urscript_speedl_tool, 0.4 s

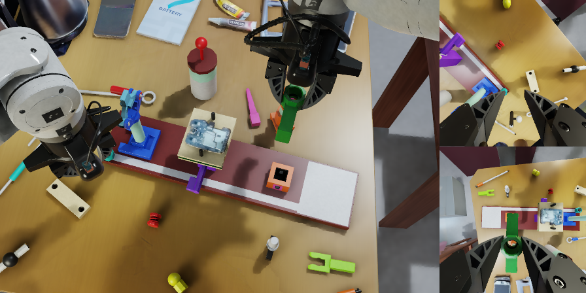R 111 612 353, -7 97 -25, -96 0 28, 32. L -212 707 284, 0 100 1, -83 1 -55, 47. Camera 834, 0 91 41, 100 0 0

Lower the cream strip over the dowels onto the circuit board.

speedl(in_tool([0.000, 0.000, 0.000, 0.00, 0.00, 0.00]), a=5) # right
rq_move(255) # right
speedl(in_tool([-0.026, 0.085, 0.083, 0.00, 0.01, -0.40]), a=5) # left
rq_move(124) # left
